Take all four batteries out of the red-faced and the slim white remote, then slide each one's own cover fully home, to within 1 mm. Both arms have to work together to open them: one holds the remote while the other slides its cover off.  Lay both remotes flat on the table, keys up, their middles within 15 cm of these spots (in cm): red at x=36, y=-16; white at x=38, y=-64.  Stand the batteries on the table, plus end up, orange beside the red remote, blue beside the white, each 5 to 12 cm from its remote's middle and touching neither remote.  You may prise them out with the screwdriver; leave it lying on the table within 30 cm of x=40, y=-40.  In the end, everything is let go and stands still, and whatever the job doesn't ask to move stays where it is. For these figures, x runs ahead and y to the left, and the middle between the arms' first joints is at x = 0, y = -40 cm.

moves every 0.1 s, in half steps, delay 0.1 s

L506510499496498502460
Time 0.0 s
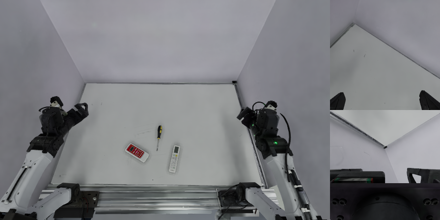C556 R600672362522552582417465544096 L392672366502544590584451523096

L510520498490496502460
L534536498483500505463
L554548499477502508488
L548538501482502508493
L548530501483502507500
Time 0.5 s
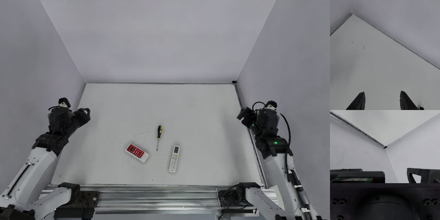C556 R600672362522552582417465544096 L401680366506554584586455523046

L549518503486502508500
L561518506486506508500
L555506507490506507500
L553506508491504504500
L555504507489504505500
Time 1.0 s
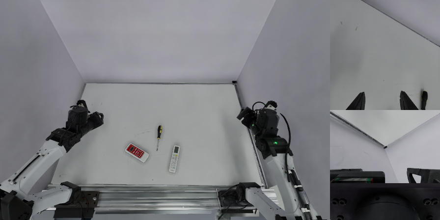C556 R600672362522552582417465544096 L412688365509565576590462522046

L571508509487508505500
L560506509491508504500
L557512506489506505500
L559514505489508505500
L573514508487510505500
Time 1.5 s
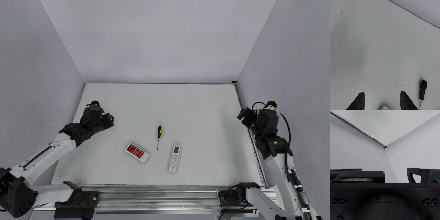C556 R600672362522552582417465544096 L425694365514573567593466517046

L561510506489508505500
L561514505487508505500
L562516504485508506500
L575522503483512507500
L562518502487510505500
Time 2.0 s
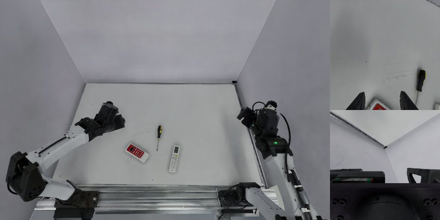C556 R600672362522552582417465544096 L439700366516580557595472513046

L561522496485510506500
L566520496483512505500
L582524498481514506500
L566518496484512504500
L561524491481512506500
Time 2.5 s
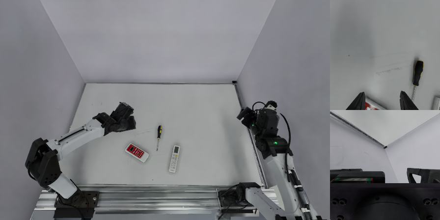C556 R600672362522552582417465544096 L452707366517587547597478507046

L563524489479512507500
L579526492477516508500
L561522489481512506500
L559526486481512506500
L560522487481512506500
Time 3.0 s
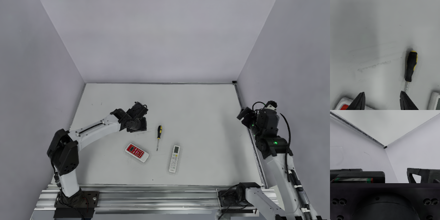C556 R600672362522552582417465544096 L464714365516593534598482501046

L576522496481514506500
L562520493483512505500
L551520491487512505500
L540512496491508504500
L544502505496508502500
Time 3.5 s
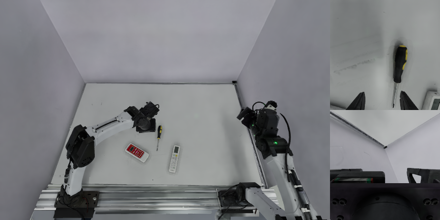C556 R600672362522552582417465544096 L475719367516595526599484497046

L546502506497508499500
L538504501498508501500
L530502500496506502500
L522498500
L518496497
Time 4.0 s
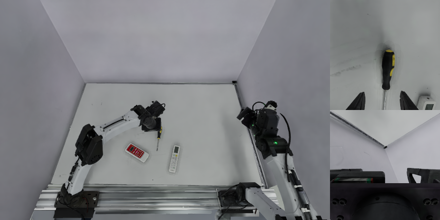C556 R600672362522552582417465544096 L482720369518595525598483495046

L517498495498506501500
L519500494498506501500
L523502497498506501500
L520502496496506502500
L516498496499506503500
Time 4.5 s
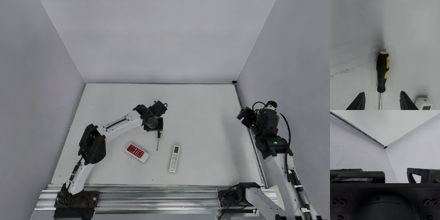C556 R600672362522552582417465544096 L485722370518595524598483494046

L508496494
L506494493
L506492493
L504492494
L505494496
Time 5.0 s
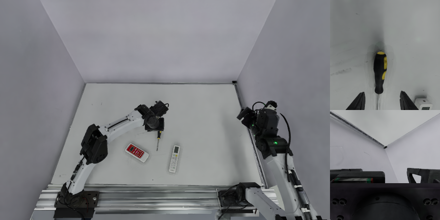C556 R600672362522552582417465544096 L486722369518596523598483493046

L503496497
L500500500
hold
L496502502
hold
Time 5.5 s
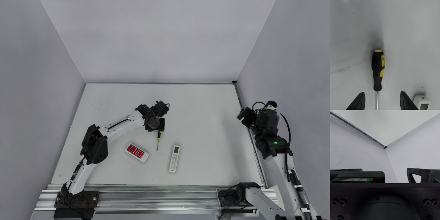C556 R600672362522552582417465544096 L486721369518596523598484491046

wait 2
L501504506500500500494
L502510510502500499494
L503512512
L502514514501500497500
L503516518503502497500
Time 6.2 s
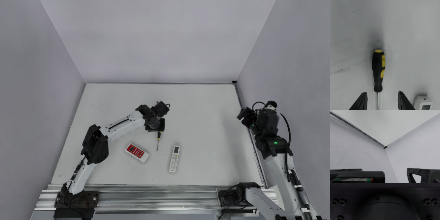C556 R600672362522552582417465544096 L486723369517596522598484491040

L506514519504502494500
L506516519504502494500
L504520520
L501526517
L498530516499502498500
